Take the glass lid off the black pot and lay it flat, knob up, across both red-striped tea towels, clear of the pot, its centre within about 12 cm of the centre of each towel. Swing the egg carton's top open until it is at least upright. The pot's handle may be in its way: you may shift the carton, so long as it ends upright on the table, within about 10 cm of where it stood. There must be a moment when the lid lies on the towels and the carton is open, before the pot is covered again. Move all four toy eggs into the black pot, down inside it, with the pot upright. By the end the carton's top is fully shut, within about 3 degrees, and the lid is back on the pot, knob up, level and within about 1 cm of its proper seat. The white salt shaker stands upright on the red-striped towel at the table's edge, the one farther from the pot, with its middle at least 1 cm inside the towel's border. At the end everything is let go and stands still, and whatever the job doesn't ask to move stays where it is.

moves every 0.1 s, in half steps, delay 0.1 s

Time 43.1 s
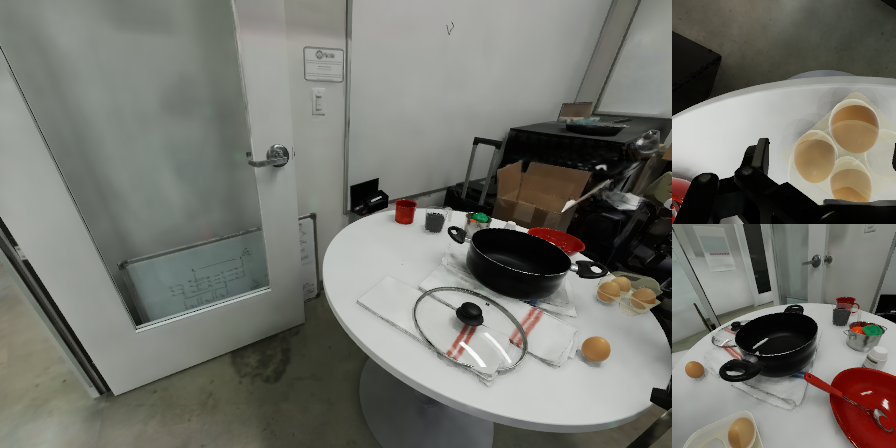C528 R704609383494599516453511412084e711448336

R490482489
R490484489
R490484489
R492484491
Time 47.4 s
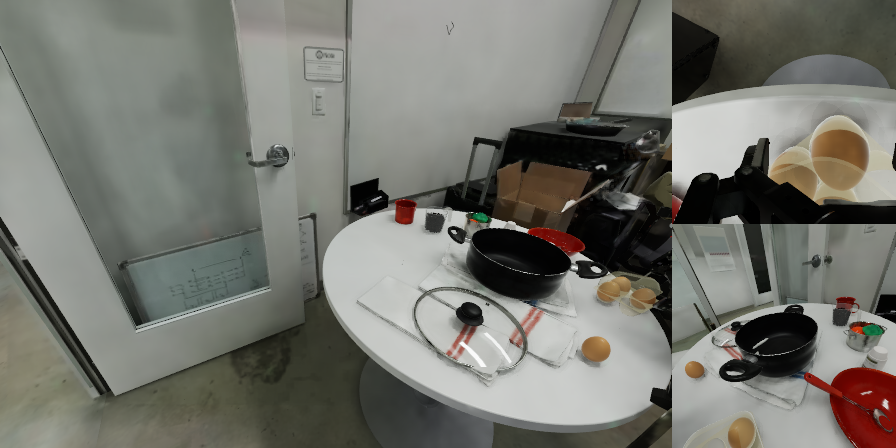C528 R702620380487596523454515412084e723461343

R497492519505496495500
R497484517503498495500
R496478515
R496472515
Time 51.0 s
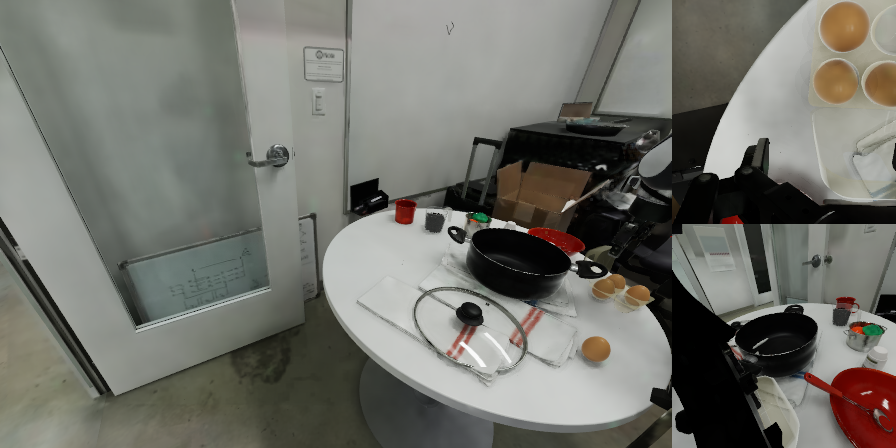C528 R695602401498600505409500459084e691444336

R495498509
R497500505
hold
hold
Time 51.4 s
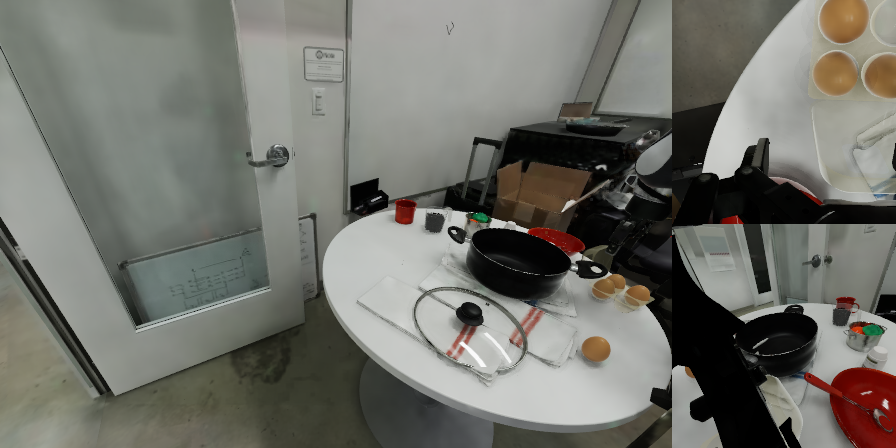C528 R694602402497600505409499460084e690445336

hold
hold
hold
hold
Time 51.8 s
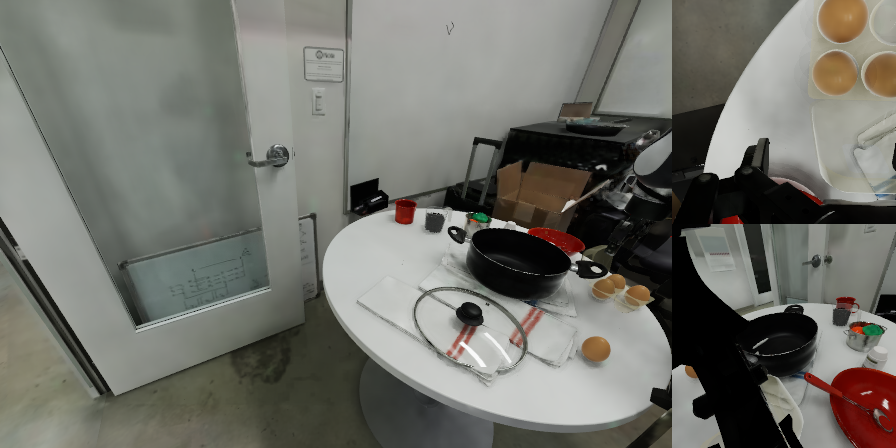C528 R694602402498600505408500461084e689445336

hold
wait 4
R508480485
R513460469
R517452446500500500472
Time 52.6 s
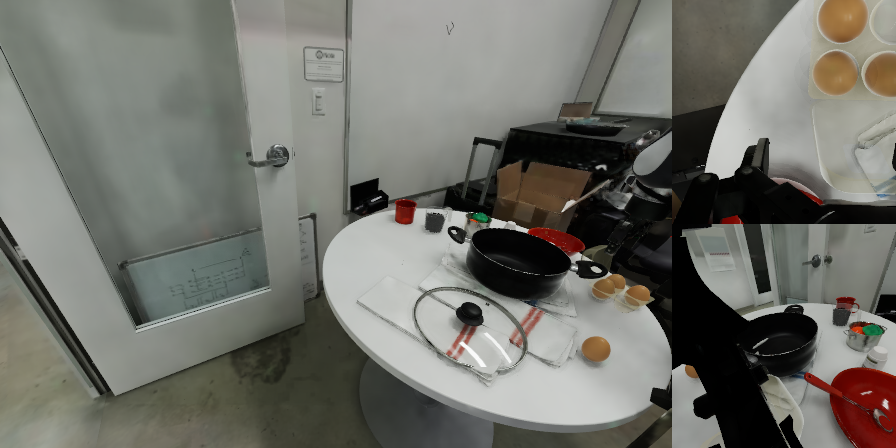C528 R694602402498600504408500462084e689444336

R518446424498500498472
R513460407496498499474
R509474397495496497483
R506498402493496497492
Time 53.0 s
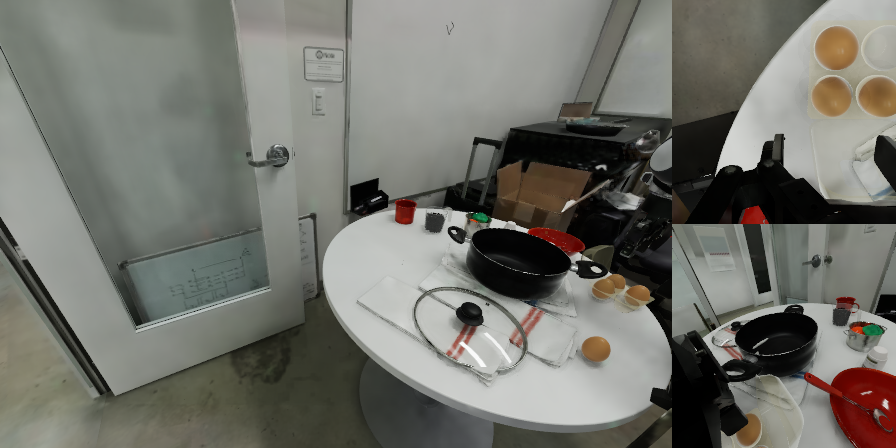C528 R697598394499600503407500464060e689441331

R507518410495496497500
R506540438
R506556463504496497500
R503548481506496497500
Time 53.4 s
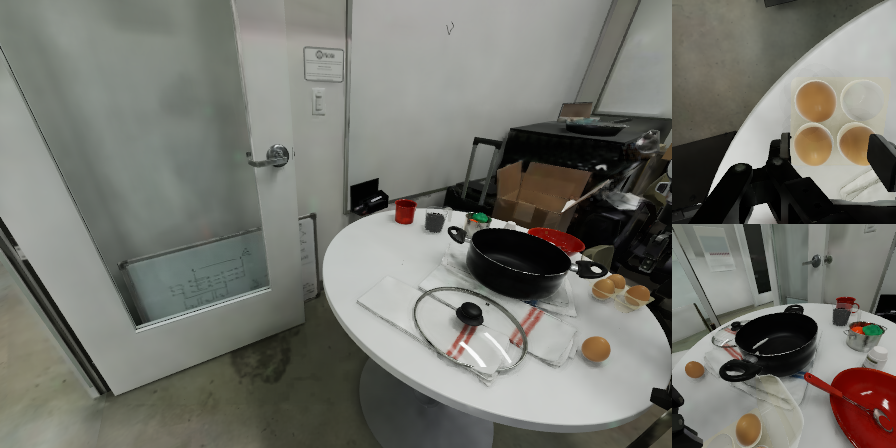C528 R698602382499600498407498464055e690440330

R505554493506494499500
R506552499506494499500
R505544505506494499500
R506542509506496499500
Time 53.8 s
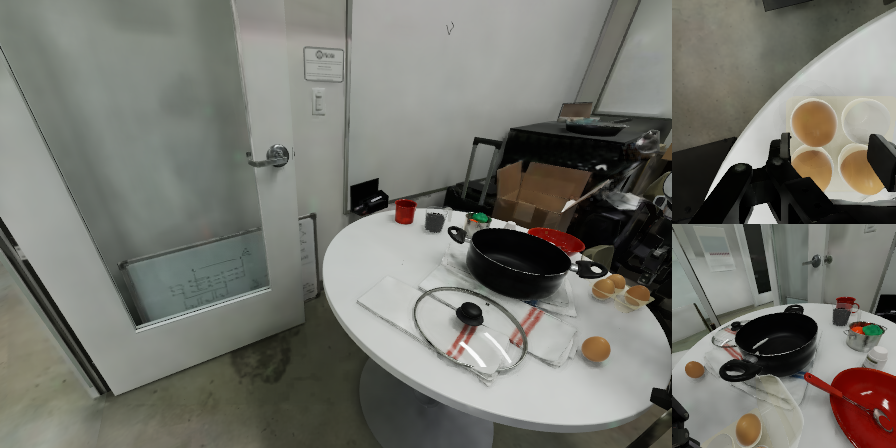C528 R698609380500600497407499464055e691444336

R504536510506494501500
R502532510506494501500
R504524510506494501500
R504520510506496501500
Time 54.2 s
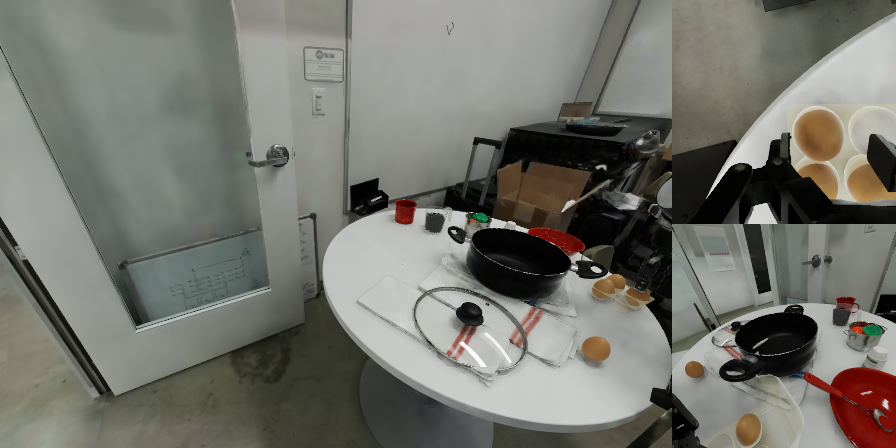C528 R698614380500600497407499464055e692448340

R502518510506496501500
R501518508506494501500
R501520508506494501500
R501520508506494501500
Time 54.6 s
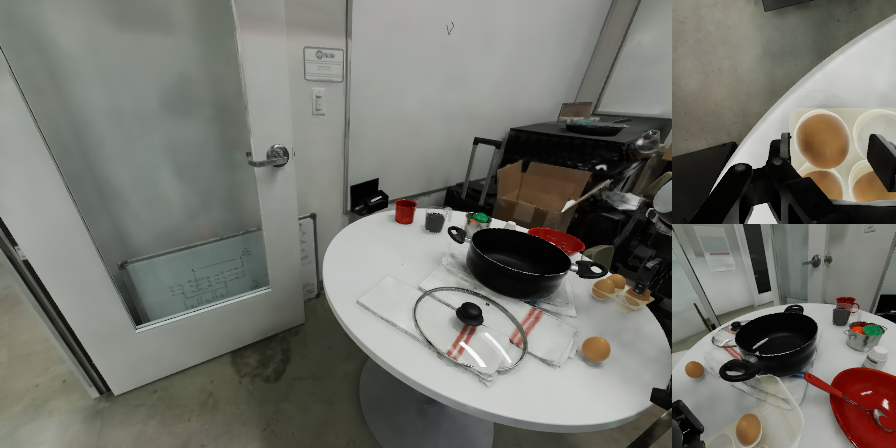C528 R698617380500600497407499464055e692451343

R501514508506494501500
R501508508506494501500
R501502508508494501500
R501500508508494501500
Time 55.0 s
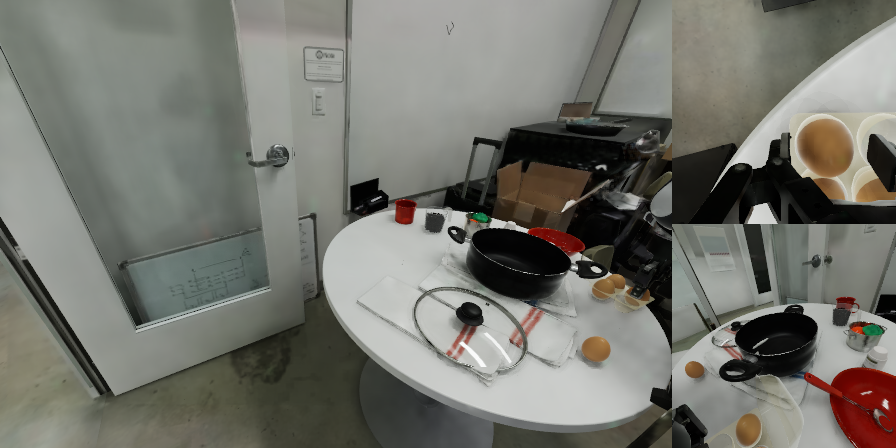C528 R698619380500600497407499464055e693453344

R501498508506494501500
R501498506506494501500
R501498504506496499500
hold
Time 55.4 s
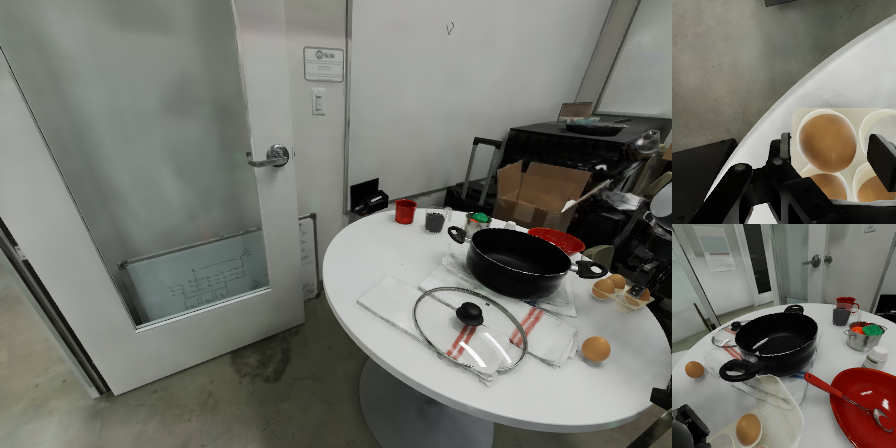C528 R698619381500600499407499463055e694453345

R499500496
R499500494
R499498494
R501498496
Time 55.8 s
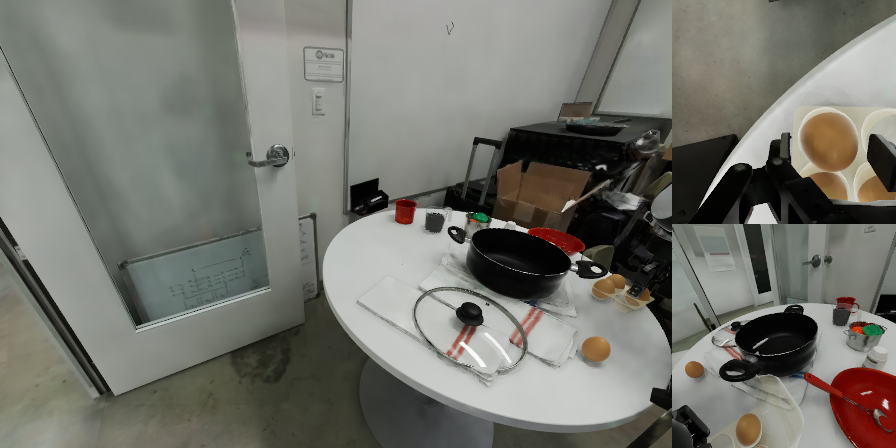C528 R698619381500600500408500462055e694453345

hold
hold
hold
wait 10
R500498500500500500460
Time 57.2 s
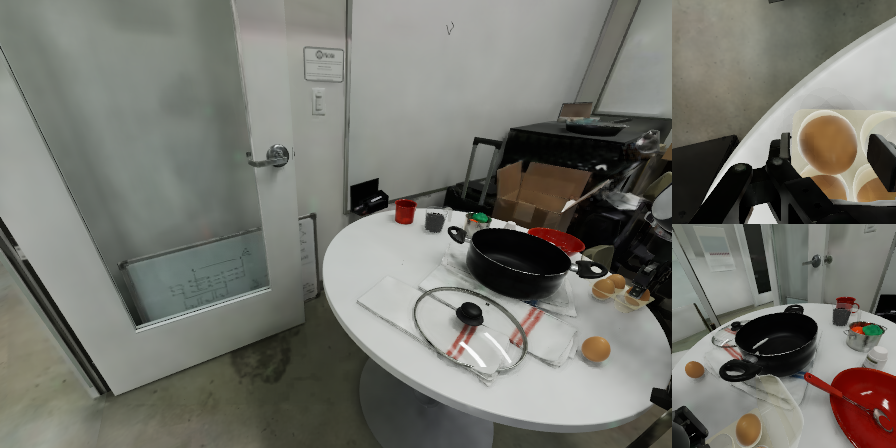C528 R698619381500600500408500462055e694453345

R500498500500500500460
R500498500498500500460
R500498500498500500460
R500498500498500500463
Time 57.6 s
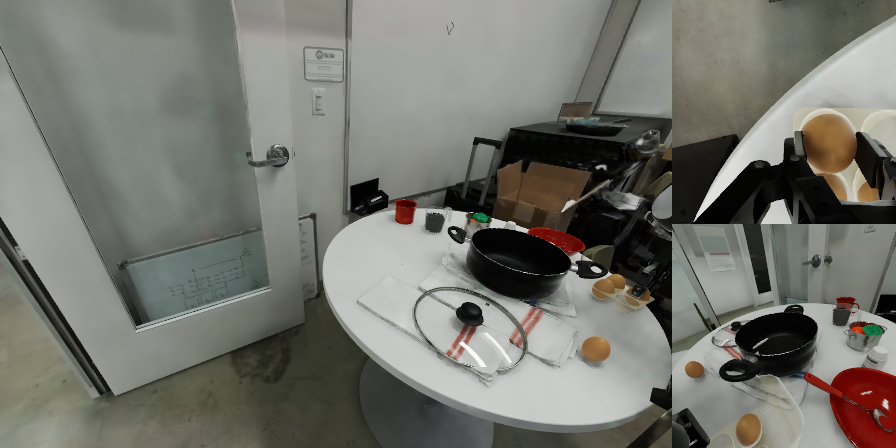C528 R698619381500600500408501462037e694453345

R500500498498500500463
R500500498498500500463
hold
hold
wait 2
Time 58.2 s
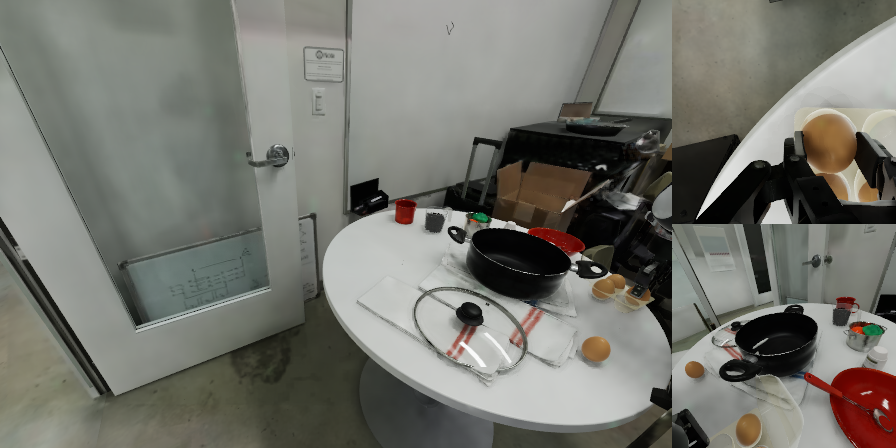C528 R699619381500600500408501462037e694453344

R498476500
R498452500
R498430500
R496416499
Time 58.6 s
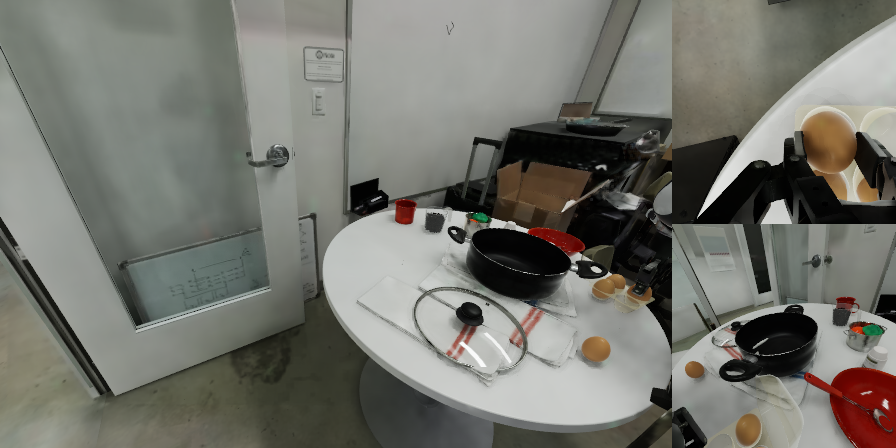C528 R699616381500600499408500462037e694451342

R495404497
R495400493
R495396493
R492394491
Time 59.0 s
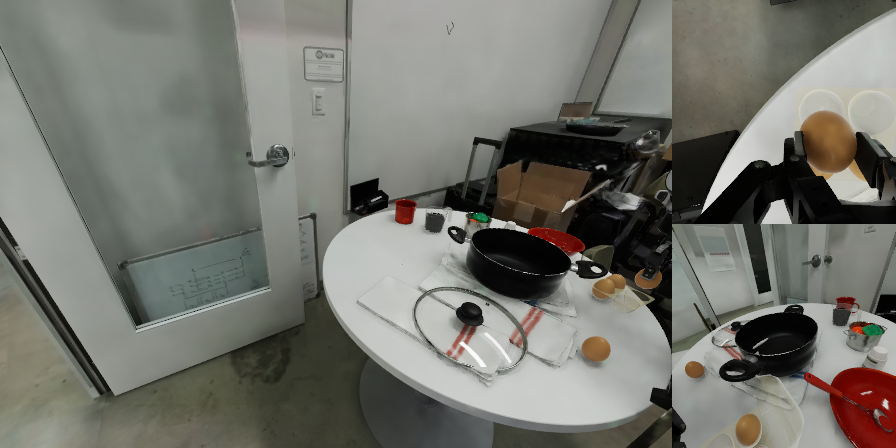C528 R699604382500600499408500461037e691441332

R490396491
R488396492
R469408497
R452420504
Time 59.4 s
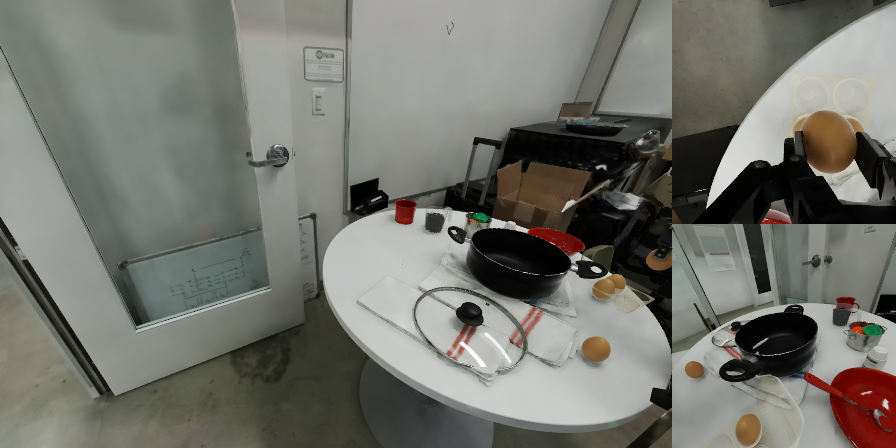C528 R698589382500600499408499461037e689432317

R431448512
R419474515
R414496518
R411508523
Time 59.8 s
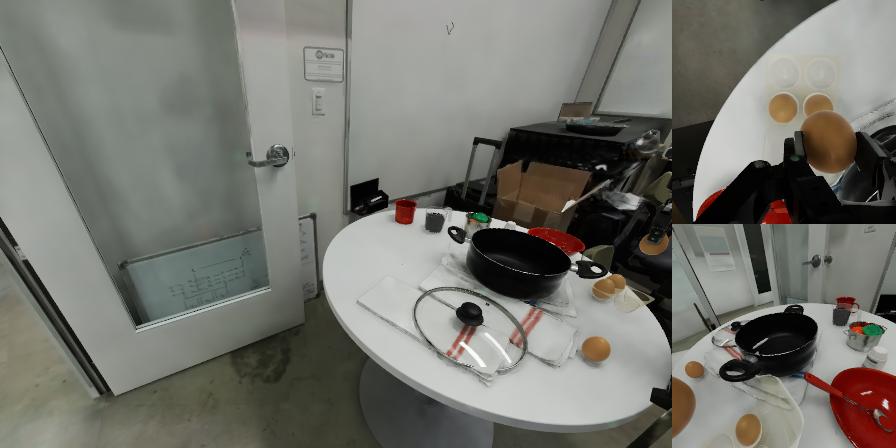C528 R688580383499600500408499461037e689428308

R410512531
R411516537
R412520541
R410524543
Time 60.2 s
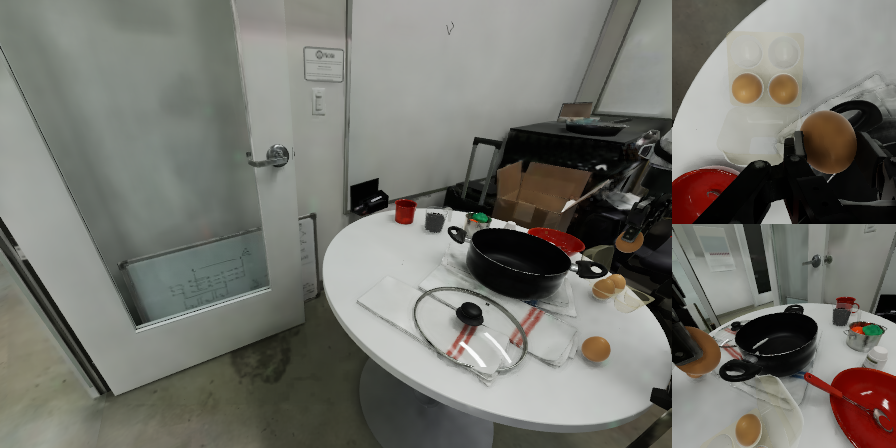C528 R673579384498600500408498461037e686429308

R410526543
R408526544
R406528544
R406528542
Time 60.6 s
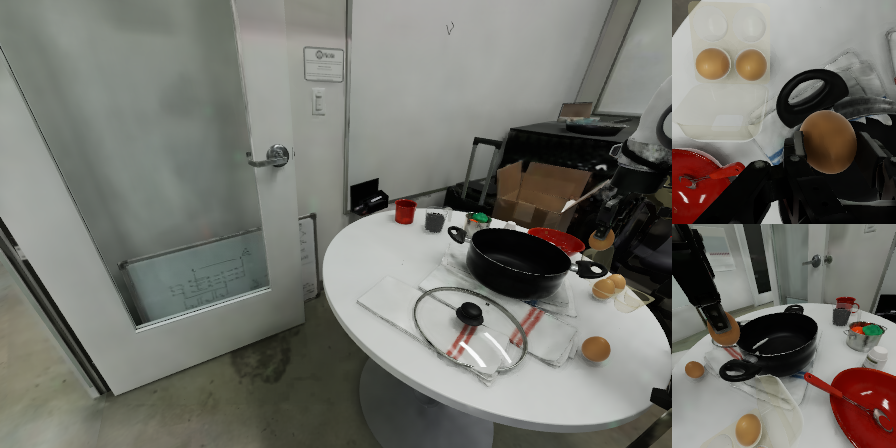C528 R660580388499600500408499461037e681430312

R406528542
R404528542
R406536542
R408544542
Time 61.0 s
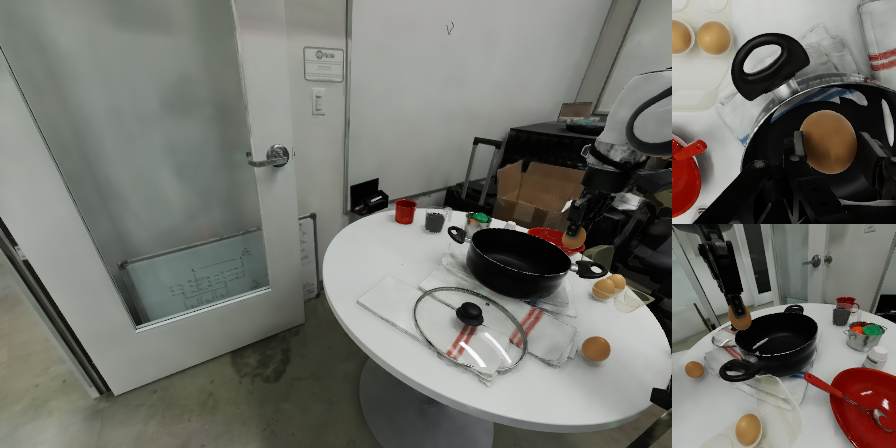C528 R646581391499600500408499461037e675433315

R425570537
R443592534
R466610528
R478620528
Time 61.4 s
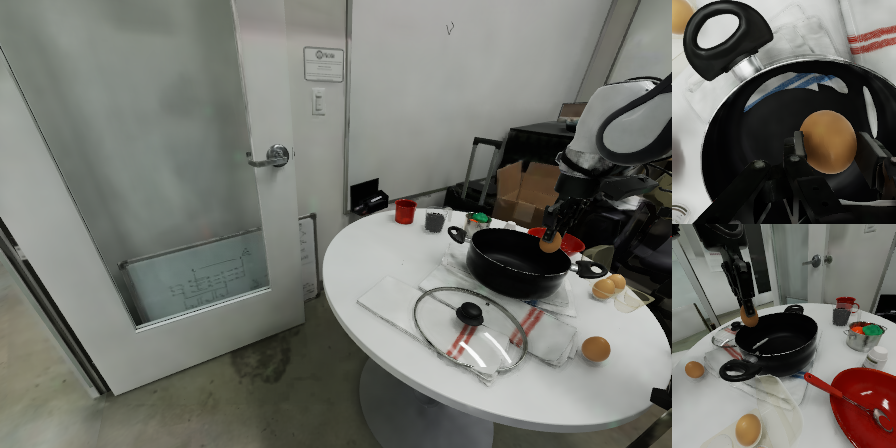C528 R636587393500600498408499460037e669438321

R484624527
R486618525504504501490
R484596525505504503490
R484584525505504503490
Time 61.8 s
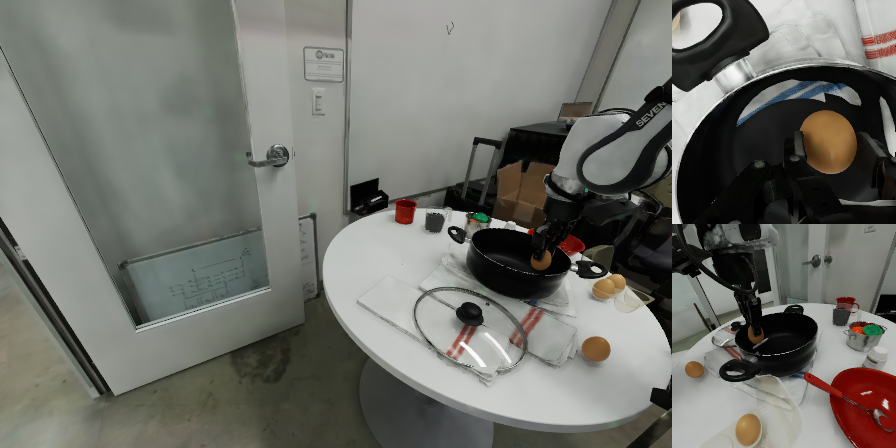C528 R636601393502600498408501460037e664446329

R486572525505504503490
R486566523505504503490
R485560521505504505490
R485552519505504505490
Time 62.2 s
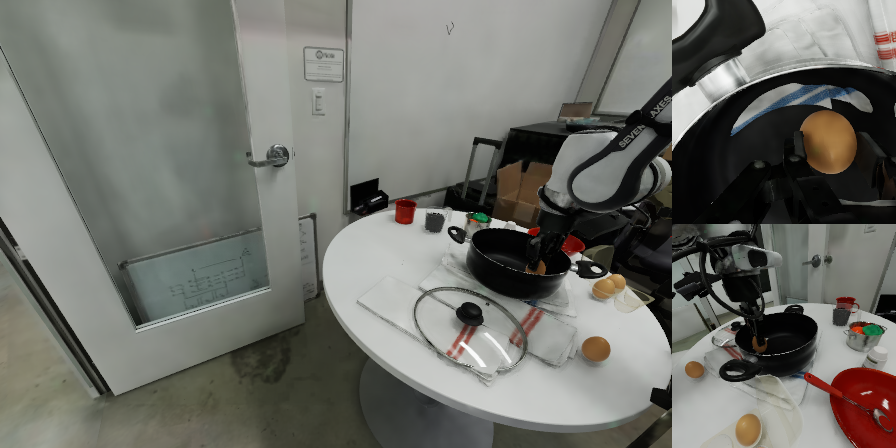C528 R636609394502600498408501460037e661451334

R487546518505504505490
R487544518505504505490
R487544518505504505490
R487544516505504503490
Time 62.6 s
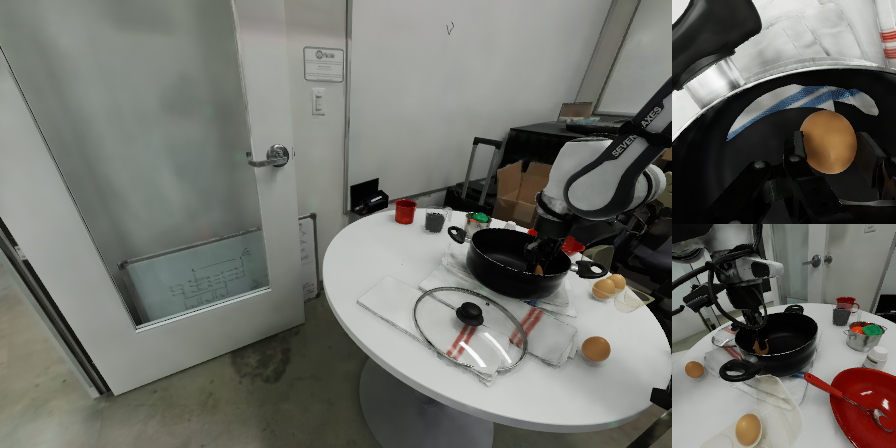C528 R635612394502600498408501460037e660454336

R488546516505504503490
R486540514505504503490
R486536514505504505490
R486530514505504505490
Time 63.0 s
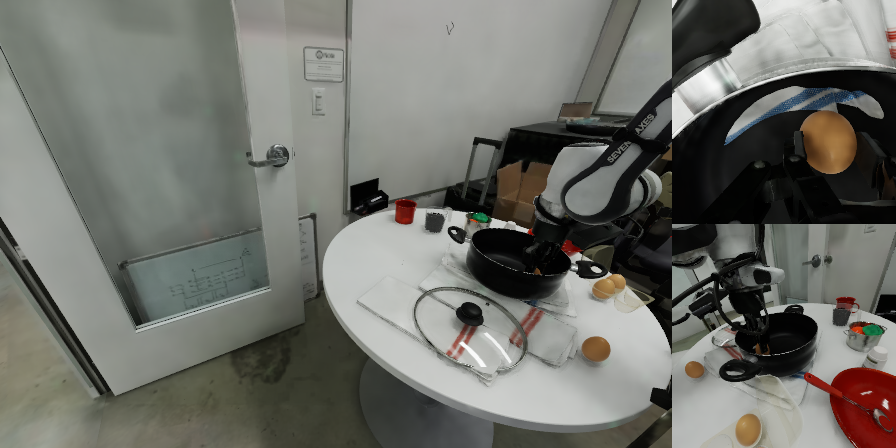C528 R636615394502600498408501460037e659456338

R486526514505504505490
R488524514505504505490
R488524514505504503490
R492522512
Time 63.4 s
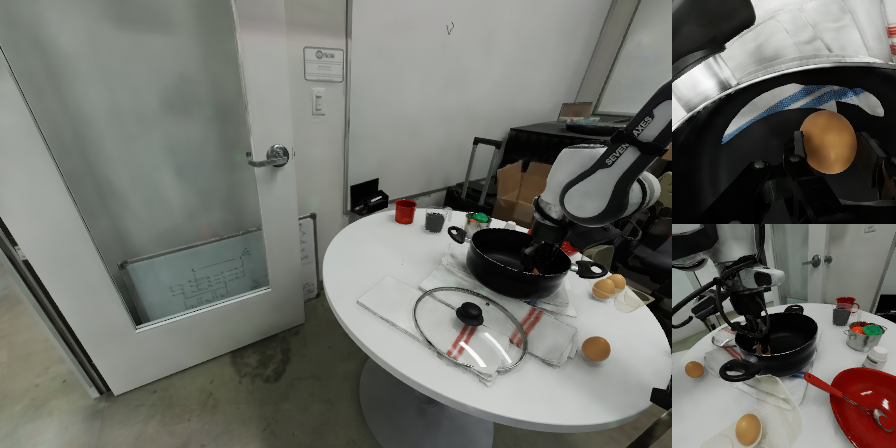C528 R635616395501600499408501461037e659457339

R493518507
R495510505
R498502502
hold
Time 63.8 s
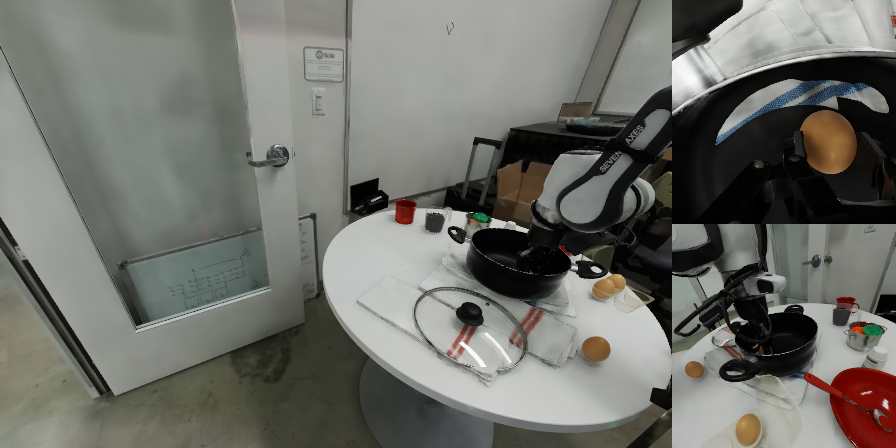C528 R634619396500600500407501462037e658459340

hold
hold
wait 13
R502498498500498500518
R502498498500498500518
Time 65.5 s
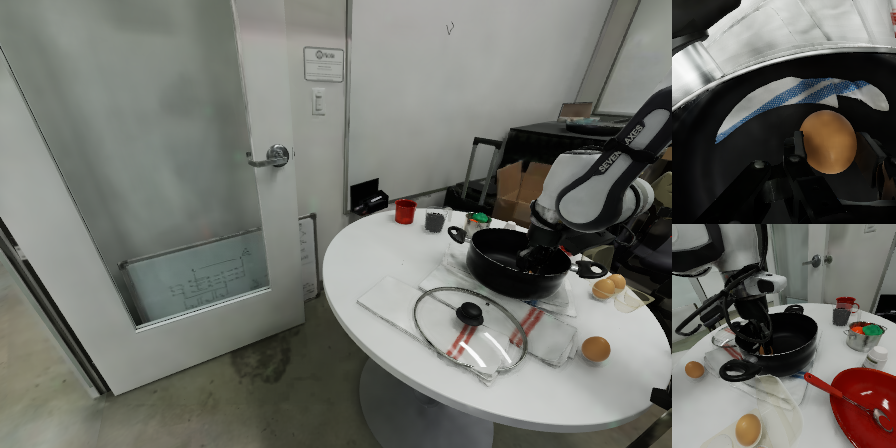C528 R634619397500600500407500462037e658459340

R502498498500498500518
R502498498500498500512
hold
hold
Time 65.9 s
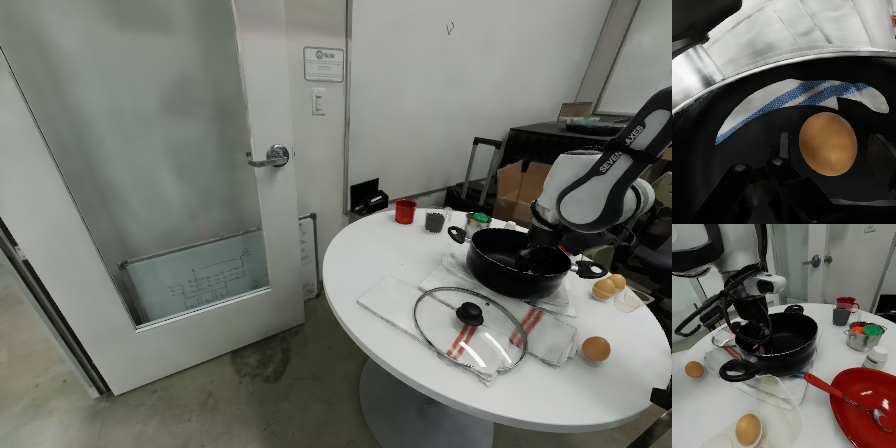C528 R634619396501600500408501462055e659459340

hold
hold
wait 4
R498472500
R498442500
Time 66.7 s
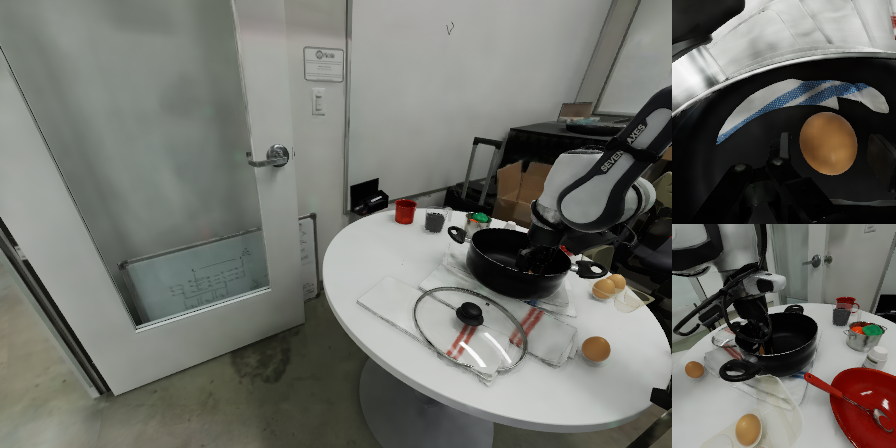C528 R634618396501600500408501462055e659458340

R500416500500504500500
R501400496500506500500
R507394491502514500500
R506394487504522497500
